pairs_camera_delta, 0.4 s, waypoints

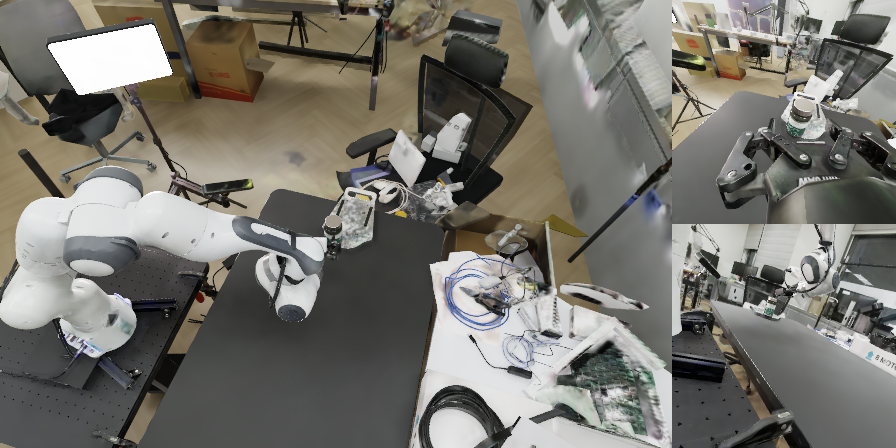R -51 44 1229, 16 -51 85, 98 0 -18, 83. Camera 1188, -1 -58 -81

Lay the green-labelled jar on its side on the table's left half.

position x=+34 y=+6 z=+44 rotation rx=+4.8 ry=-1.8 rz=+10.2
